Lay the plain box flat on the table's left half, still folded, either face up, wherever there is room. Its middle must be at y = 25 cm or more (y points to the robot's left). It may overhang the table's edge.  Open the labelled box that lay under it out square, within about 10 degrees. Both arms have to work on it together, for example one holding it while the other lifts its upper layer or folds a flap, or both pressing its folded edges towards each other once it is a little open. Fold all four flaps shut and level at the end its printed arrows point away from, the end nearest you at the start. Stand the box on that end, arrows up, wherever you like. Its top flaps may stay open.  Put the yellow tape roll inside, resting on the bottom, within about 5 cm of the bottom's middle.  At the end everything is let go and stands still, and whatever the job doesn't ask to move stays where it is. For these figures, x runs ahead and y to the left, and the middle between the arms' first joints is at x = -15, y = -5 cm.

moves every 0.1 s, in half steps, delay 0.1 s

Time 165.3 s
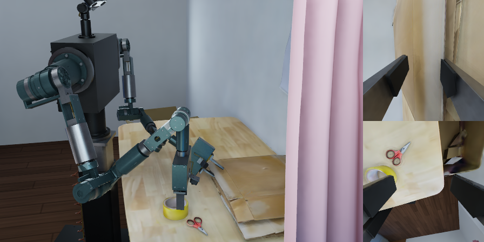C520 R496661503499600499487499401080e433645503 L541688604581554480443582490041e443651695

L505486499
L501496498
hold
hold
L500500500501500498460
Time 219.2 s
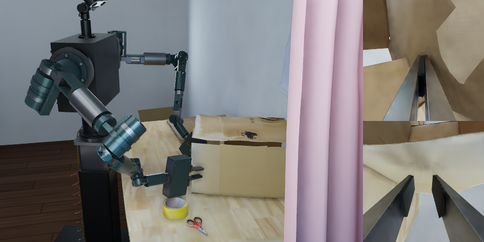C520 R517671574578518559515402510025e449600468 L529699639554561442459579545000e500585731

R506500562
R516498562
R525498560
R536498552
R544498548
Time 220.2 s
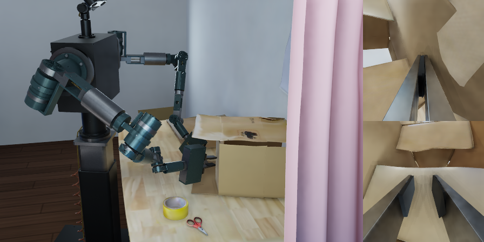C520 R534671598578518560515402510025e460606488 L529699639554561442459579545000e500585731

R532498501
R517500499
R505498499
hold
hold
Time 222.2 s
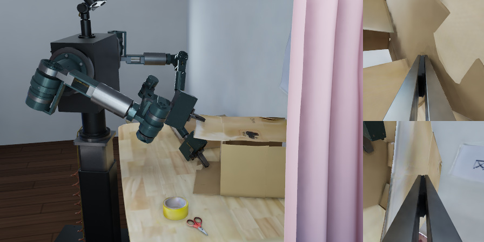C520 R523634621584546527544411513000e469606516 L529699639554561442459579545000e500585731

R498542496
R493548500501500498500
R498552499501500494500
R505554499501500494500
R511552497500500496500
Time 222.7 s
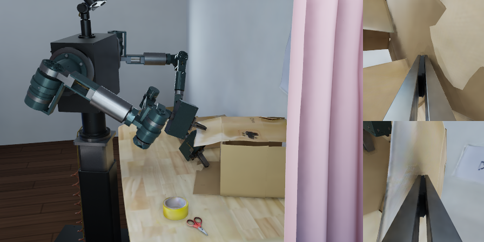C520 R524645621586543528541410513000e467611515 L529699639554561442459579545000e500585731

R519548495500500496500
R525548497503500495500
R532542494501502494500
R535538493500502496500
R536530494500500496500
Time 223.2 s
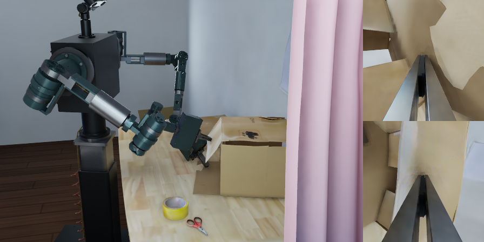C520 R532658619588538528536408511000e463617514 L529699639554561442459579545000e500585731

R537524492500500496500e489514498
R532516494e491514499
R522512495501500498500
R497508470502490497500 L502482515498502496500
R471508445501482498500 L505464531494504494500
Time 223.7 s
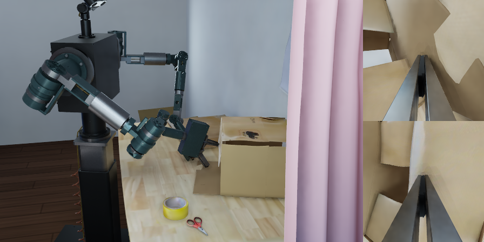C520 R538662619588535531533406511000e461618511 L529698639554561442459579545000e499585733

R459508409497474498500 L511448556492508490500
R456508384494466499500 L519432573491512485500
R472506366488466497500 L530428593497526477500
R492504352483466494500 L539428608506538471500
R495502359483464494500 L550430606511546467500
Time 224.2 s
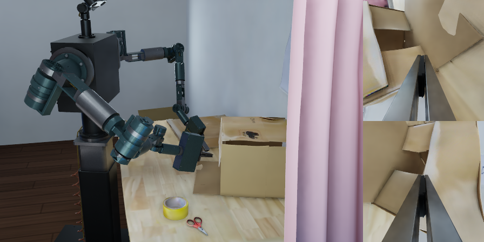C520 R528664593576536554527407524000e454604478 L531683656549550429480586547000e495576754

R496502352483466494500e425424393 L565430601514546466500
R529500372475460494500e463414438 L582444557522556460500
R564500387469458493500 L601458515527558460500
R603490443467462492500 L600474482532560463500
R626492490467466496500 L606478464534560460500
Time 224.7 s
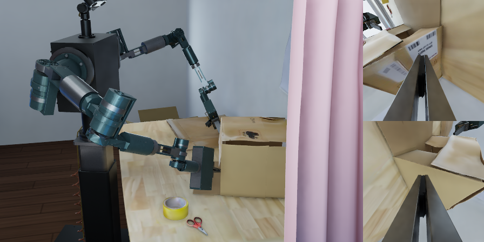C520 R538666559551549570506416555000e450581464 L555668672524553419542570558000e496560747

R628496510466466498500 L610480462534560460500
R627492514468466495500 L605482459532560463500e525554359
R602494509475476494500 L588488472525544471500e514568393
R574498513483484497500 L556498473520532479500
R538498507491490499500 L526502488509516489500
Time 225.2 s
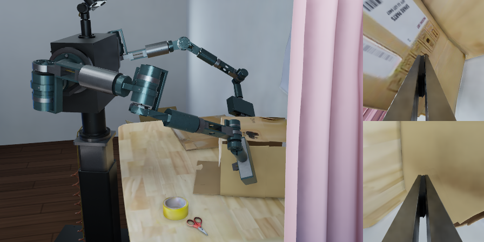C520 R566663563533566568486432572000e469575487 L579663663505569428583537541000e503566718

R510498506 L507504497
R501500503
R500500500
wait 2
R501500510 L497500489
R501500522 L496500479
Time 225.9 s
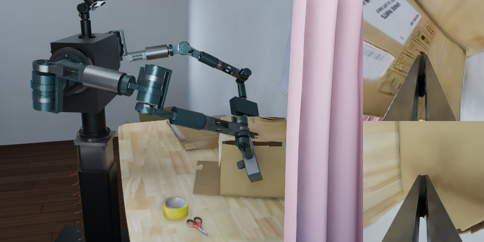C520 R568663564532566567485433573000e472576493 L579663662505569428584536540000e503571715

R500500531 L496500472
R501500536 L495500462
R501500529 L495500469
R502500520 L497500482
R502500513 L497500489
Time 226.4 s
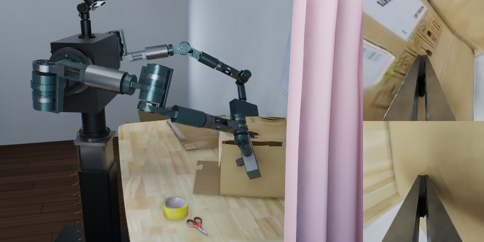C520 R568664570532567567485434573000e473576497 L578664655505570428584536541000e502570712

R499500509 L497500489
R499498506 L500498493
R500498504
L498500496
R498500503 L498500496
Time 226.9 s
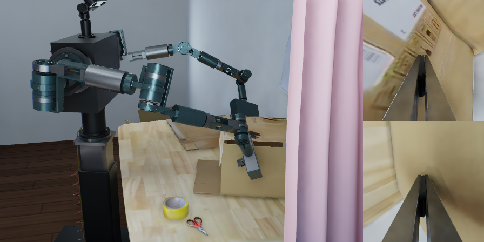C520 R569664569533567566486434574000e473576497 L579664655506570429584535542000e502570711

R498500503 L498498496
R500498504 L499498497
R500498504 L499498497
R497500505 L498500496
R497500505 L499498495
R500498504 L500498496
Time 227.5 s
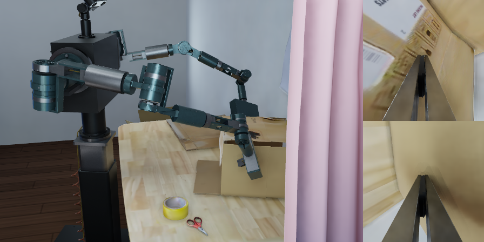C520 R569664569534567566486435574000e473576497 L578664655505570429584535542000e502570711

R500498504
R498500503 L498500496
R498498503 L498500496
R500498504 L498498496
R500500504
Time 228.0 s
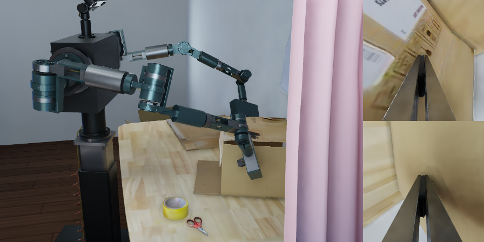C520 R569664569533567566486435574000e472575496 L578664655505570429584535542000e502567712

R490486505500500493500 L490486496500502493500
R480472506500500484500 L482472498498502485500
R462458505497500475500 L467456501496500476500
R457448504495500469500 L458444500495500469500
R450454505496498465500 L452448499496502465500
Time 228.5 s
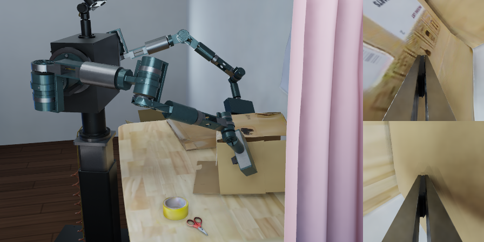C520 R564659570543563565477438575000e469568488 L573660656516568429588523541000e501554719

R443466505495498462500 L444458499493502461500
R436476505495498462500 L439466500492500463500
R439480507495500462500 L438474502492500463500e470514634
R434488509495498462500 L436480498492500463500e461562652
R434492509495498462500 L435488503494500464500
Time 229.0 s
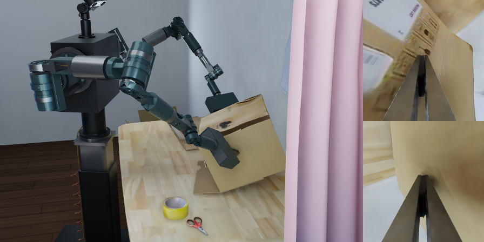C520 R549650571564545562457454578000e464558479 L559651657539555426591489540000e492547749

R434496509496500465500 L434494504491500464500
R433504510496498465500 L433506506491500464500
R432512512495498462500 L429518508491500464500
R432518512495498462500 L427516512492498460500e413626555
R433526513494498464500 L422536513494498459500e444580527
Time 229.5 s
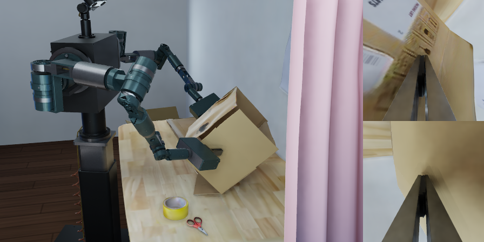C520 R533650572577521560444478580000e463568476 L544651657554535423583461541000e473585781

R434532511496498465500 L427538509496498460500e467558508
R436534513496498465500 L432538503495500462500
R440540510494500464500 L439540500496502465500
R443544509494500464500 L444544499496502465500
R445548509494498464500 L447548498497500463500
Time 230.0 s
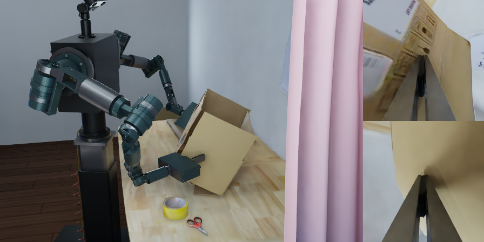C520 R517657574580495560441504580000e462592480 L528657659563506423561434545000e465602782

R454548507496498465500 L452550499498500466500
R458550507495500469500 L455552496495502469500
R469540509497500475500 L465542495497502475500e512542458
R477532507497498482500 L475532494499502483500e512530465
R487518506498498492500 L487516494501502491500
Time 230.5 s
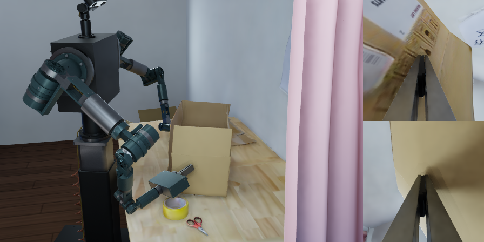C520 R507668575575474561444525579000e457612487 L518669660562485423539421547000e466615773

R494504506 L494506494
R498500503 L498500496
R500500504 L498500496
R499500506 L496500495
R497498505 L498500496
R498498503 L498500496
R498500503 L496500495
R498500503 L496500495
R499500506 L497500498
R499500506 L497500498
R498498503 L496500495
R498498503 L496500495
R498500503 L498500496
R496492484500500500540 L500500516
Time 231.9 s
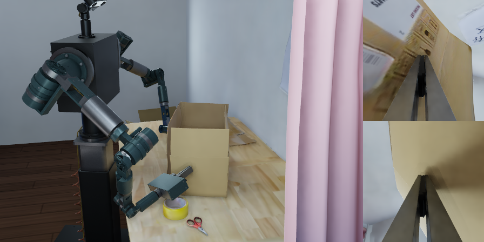C520 R506669575574472561445526579000e456613487 L518670660562483423536420547000e466616772

R492482463500500500540 L501500536
R491478438498504511526 L504498554
R494474414496510521500 L508496571
R498486423493518542500 L510480572
R503496434490528562500 L509466569
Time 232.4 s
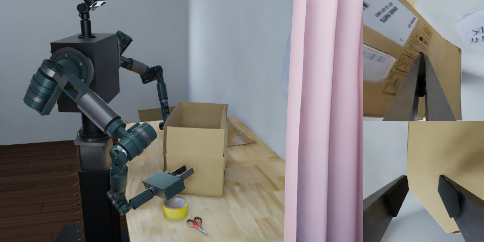C520 R503665563580484558445520581043e455604477 L517669671560484422538420546000e464612777

R502494443493530566500 L508468552e495456532
R502494450494528564500 L508474537e499466521
R499498452491530565500 L505484519
R498498457492530563500 L501496505
R491504464494528564500
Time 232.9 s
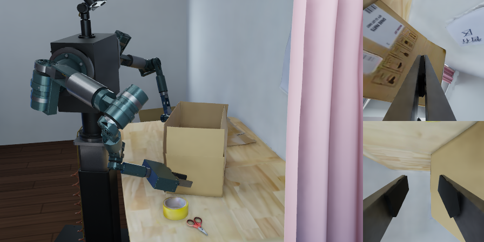C520 R502669547583546532465498594043e453575465 L519662682560483422537419546000e461603784

R490504470492528563500e528366543
R482512475490528562500e535374566
R479518480489526564500
R468528483490528566500
R470530484491530565500
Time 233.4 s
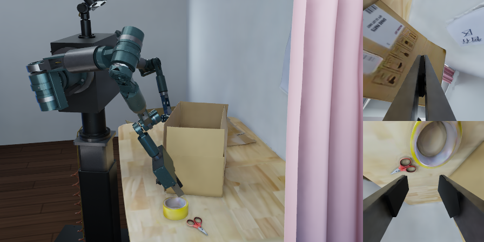C520 R495674540544589508495493600043e459547476 L519663682560483422537419546000e461603784

R471528489493524554500
R477522495495520544500
R493510496497510520500
hold
hold
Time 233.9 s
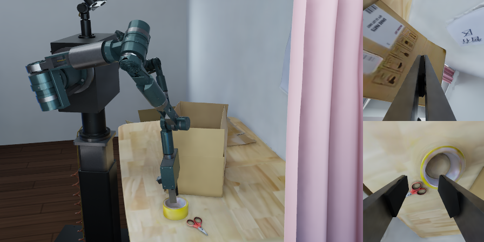C520 R490679537510599498513500599043e464543485 L519663682560483422537419546000e461603784

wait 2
R495520497
R491540495
R491550495
R493552496
R494550499
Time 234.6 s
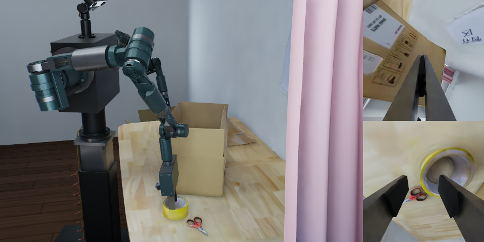C520 R489687537510599499512500599043e466548486 L519663682560483422537419546000e461603784

R496546500
R497536501e507538497
R498526499e503530495
R499512502
hold
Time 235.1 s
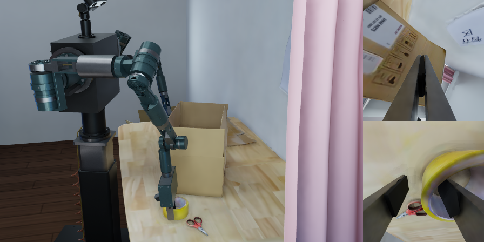C520 R488697536510600498512500599043e468556487 L519663682560483422537419546000e461603784

hold
hold
R500500500500500500494
R500500500500500500494
R500500500500500500488
R500500500500500500488
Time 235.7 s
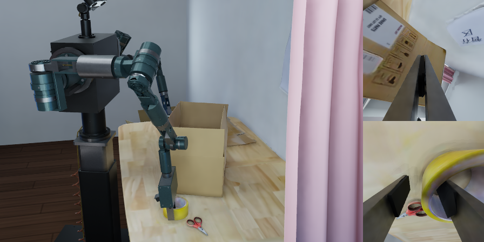C520 R488697536510600498512500599035e468557487 L519663682560483422537419546000e461603784

R500500500500500500488
R500500500500500500488
R500500500500500500488
R500500500500500500490
R500500500500500500492
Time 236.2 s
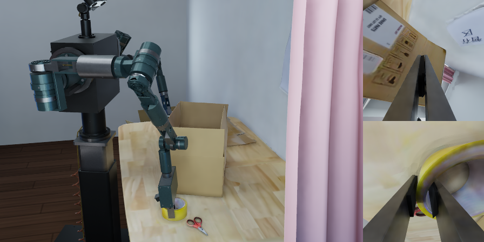C520 R488697536510599499512500599014e468557487 L519663682560483422537419546000e461603784

R500500500500500500493
R500500500500500500495
R500500500500500500495
R498500499500500500504
hold
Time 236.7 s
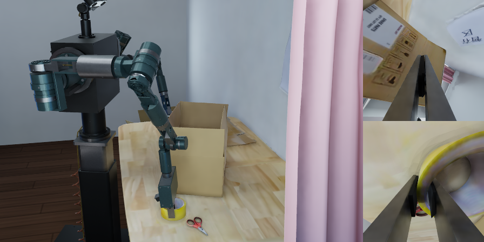C520 R488697536510599499513500599012e468556486 L519663682560483422537419546000e461603784

hold
hold
R500462500
R500424500
R503384502
R504358500
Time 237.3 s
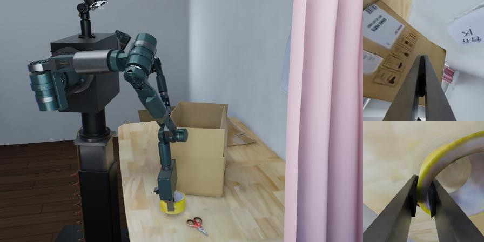C520 R487686536509600498513500599012e464549484 L519663682560483422537419546000e461603784

R507350500e432436442
R507346500e428452437
R506350501
R507352500
R507348504
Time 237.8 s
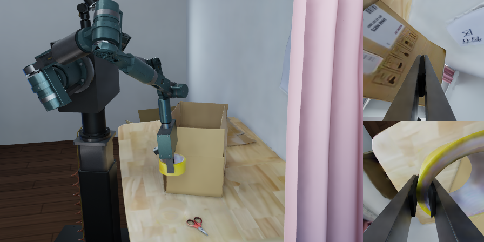C520 R488643536509600498513501599012e448530473 L519663682560483422537419546000e461603784

R507350504e451480473
R522376541e499492506
R536402583
R544448611
R550488625
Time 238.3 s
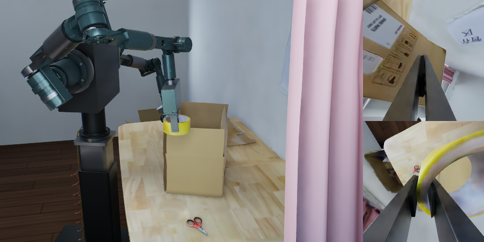C520 R493614548510600499513500599012e445524476 L519663682560483422537419546000e461603784

R550500629e591532605
R549502631e585546606
R546504636
R545504633
R547514627
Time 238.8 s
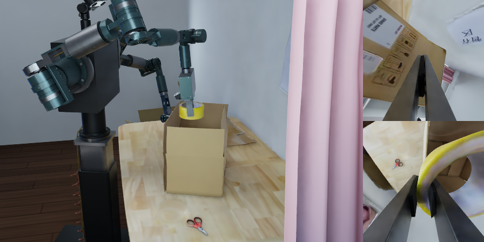C520 R508613582511599499513500599012e465530505 L519663682560483422537419546000e461603784

R545524626e543566625
R530570589e539588585
R513616559
R503632525
R497636505
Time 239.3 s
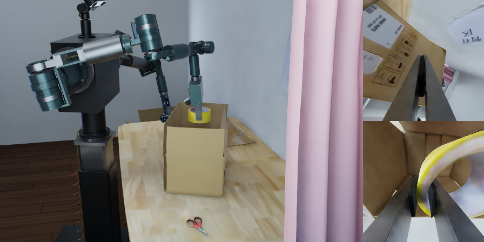C520 R517630606511599499512499599012e474547529 L519663682560483422537419546000e461603784

R497638498e517606499
R494640499e513618501
R489640507
R495642501
R493638500
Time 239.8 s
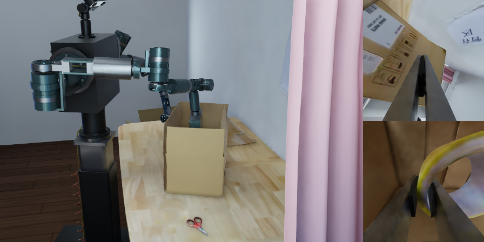C520 R517667606511599499513499599012e477572530 L519663682560483422537419546000e461603784

R494632499e485608517
R496594500e484590511
R490562505
R495536504
R496524500
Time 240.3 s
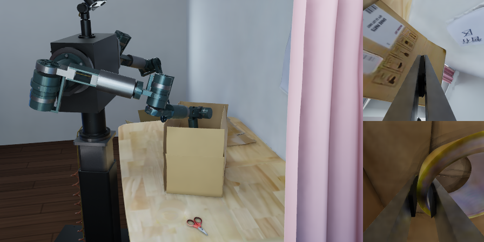C520 R516694605510599498513500599012e475591534 L519663682560483422537419546000e461603784

R498512499
Re497514501
Re497512501
hold
hold
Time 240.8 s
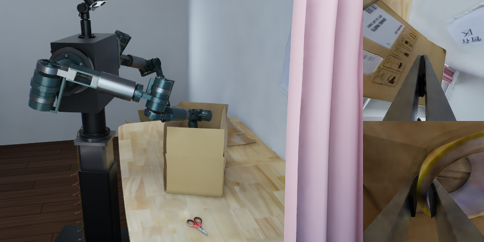C520 R516696606511599499513500599012e474594534 L519663682560483422537419546000e461603784

hold
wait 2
R500500500500500500522
R500500500500500500522
R500500500500500500507
hold
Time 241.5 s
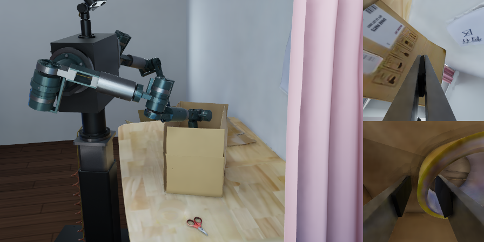C520 R516696606511599499513500599034e474593534 L519663682560483422537419546000e461603784

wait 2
R500480500
R500460500
R502428501
R502402501
R506376501e509458477
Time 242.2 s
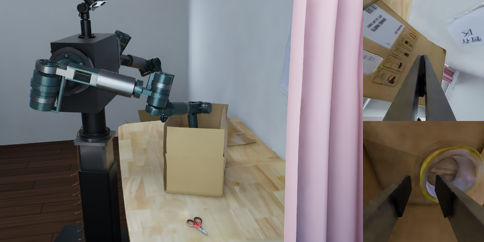C520 R515685606510600499512500599034e476588532 L519663682560483422537419546000e461603784

R505364499e508460479
R503356502
R503358502
R506358501
R504360500e500452504
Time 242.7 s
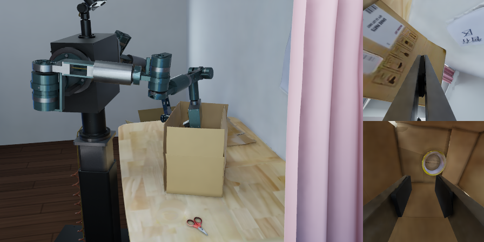C520 R515645606510600498512500599034e478572527 L519663682560483422537419546000e461603784

R507358493e499456502
R504364490
R504408439
R506450394
R507478396
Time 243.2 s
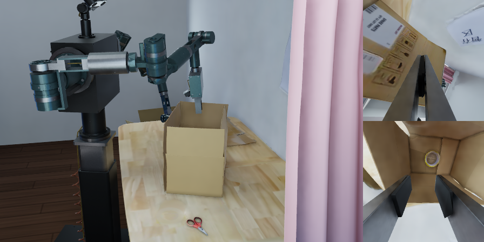C520 R516617597510600500512499599034e477561522 L519663682560483422537419546000e461603784

R505488423e492514436
R502496462e497516470
R502502489
hold
hold
